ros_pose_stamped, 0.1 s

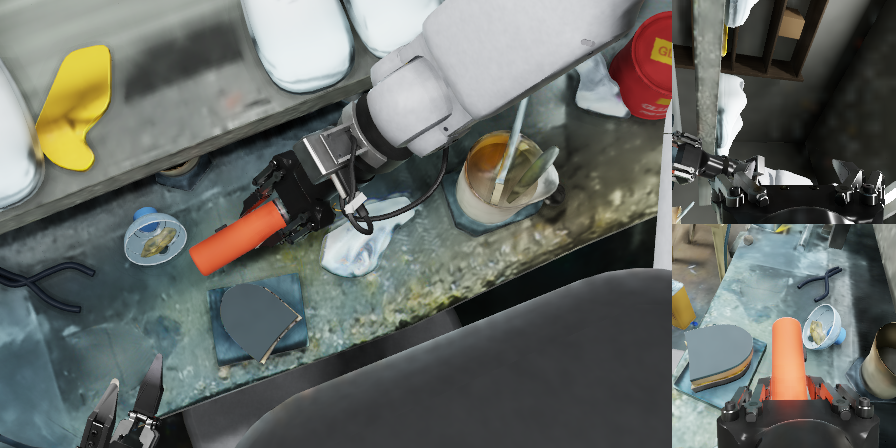R 322 19 75, -4 64 -77, 98 17 10, 37. L 194 152 280, 72 -61 33, -18 29 94, 87. Camera 118 -4 1024, 18 -7 -98, -36 -93 0
right_pose: {position: {x: 0.3224, y: 0.0186, z: 0.0755}, orientation: {x: -0.590, y: -0.731, z: -0.254, w: 0.230}}
right_gripper: {position: 0.0374}
left_pose: {position: {x: 0.1942, y: 0.1524, z: 0.2798}, orientation: {x: 0.512, y: 0.271, z: 0.305, w: 0.756}}
left_gripper: {position: 0.0866}

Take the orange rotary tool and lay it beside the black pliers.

right_pose: {position: {x: 0.3104, y: 0.0298, z: 0.0841}, orientation: {x: -0.554, y: -0.761, z: -0.244, w: 0.232}}
right_gripper: {position: 0.0227}
left_pose: {position: {x: 0.1944, y: 0.1525, z: 0.2799}, orientation: {x: 0.512, y: 0.271, z: 0.305, w: 0.756}}
left_gripper: {position: 0.0878}
